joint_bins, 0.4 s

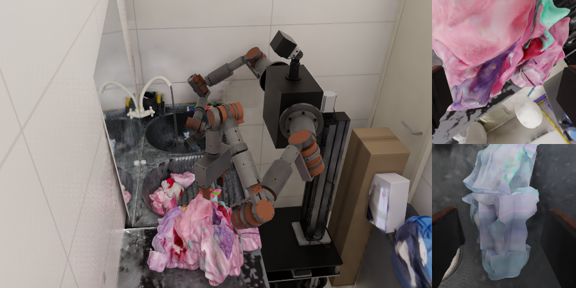R joints -38 71 14 -86 35 120 127, 390 -353 -161, 14 -62 -77, -85 -48 23, 54. L joints -155 -29 116 -120 -102 130 -28, 360 524 249, 0 -1 -100, -65 -76 0, 72. Camera 454 1498 1103, -9 -82 -56, -99 10 0

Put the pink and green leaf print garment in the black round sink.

133 130 130 121 132 139 130 190 126 127 129 129 127 129 127 254
